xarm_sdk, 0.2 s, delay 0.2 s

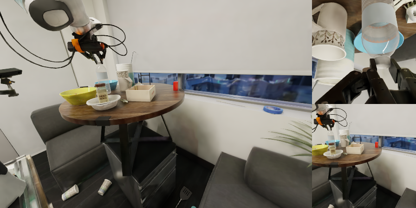R 511 131 212, 48 50 -72, -72 69 0, 27. Camera 152 -548 190, 75 56 -36, 58 -81 -5
arm.set_servo_cartesian([510.5, 131.0, 212.4, -179.7, 43.8, -133.4])
arm.set_gripper_position(261)

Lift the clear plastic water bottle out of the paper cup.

arm.set_servo_cartesian([507.6, 133.8, 199.0, -180.3, 44.8, -133.6])
arm.set_gripper_position(0)
